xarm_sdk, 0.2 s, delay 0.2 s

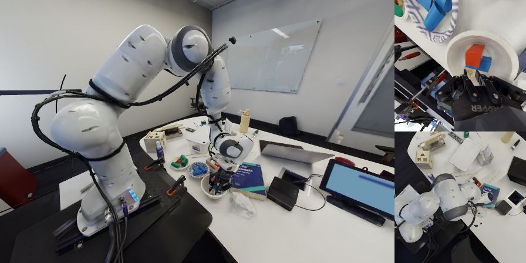R 339 -193 43, -46 23 -86, 44 -78 -44, 29. Camera -24 -436 631, 64 62 -45, 69 -73 -2
arm.set_servo_cartesian([339.1, -192.7, 43.0, -152.7, 14.8, 36.7])
arm.set_gripper_position(284)

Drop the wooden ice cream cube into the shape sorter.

arm.set_servo_cartesian([331.2, -189.3, 92.1, -152.8, 14.8, 37.2])
arm.set_gripper_position(2)
